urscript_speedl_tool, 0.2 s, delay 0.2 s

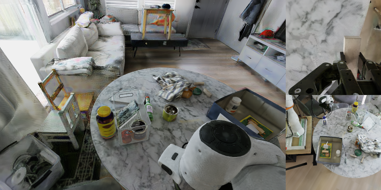R 138 527 128, 0 100 0, 10 0 -100, 25. Camera 601, 3 63 77, 100 -5 0

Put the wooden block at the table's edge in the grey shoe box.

speedl(in_tool([0.032, -0.015, -0.046, -0.01, 0.00, 0.07]), a=5)
rq_move(253)
